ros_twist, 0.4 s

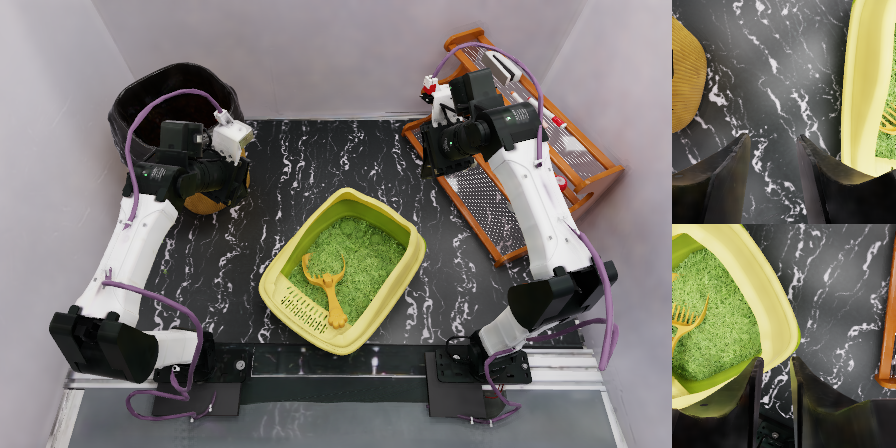R 322 -175 302, 48 32 -82, 40 -91 -12, 21. L 313 217 255, 60 -40 -69, -55 -83 0, 36. Camera -185 3 956, 50 1 -86, 1 -100 -1

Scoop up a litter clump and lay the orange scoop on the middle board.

right_twist: {linear: {x: -0.072, y: 0.084, z: -0.041}, angular: {x: -0.09, y: 0.07, z: -0.08}}
right_gripper: {position: 0.021}
left_twist: {linear: {x: 0.000, y: 0.000, z: 0.000}, angular: {x: 0.00, y: 0.00, z: 0.00}}
left_gripper: {position: 0.035}
